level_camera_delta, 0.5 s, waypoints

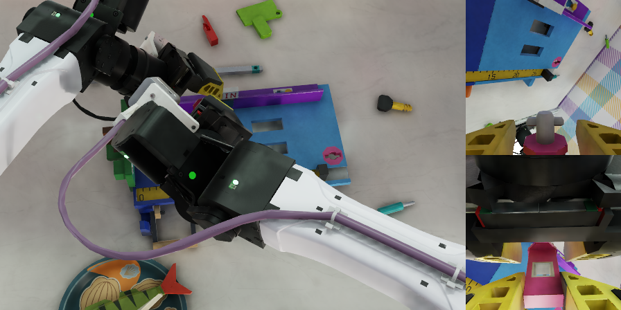R -12 647 333, -3 63 78, 59 -61 52, 24. L -13 676 370, 70 71 1, 60 -61 52, 44. Camera 859, 4 91 41, 100 -4 0

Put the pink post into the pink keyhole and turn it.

R500499501500500500476 L460459500500499500501
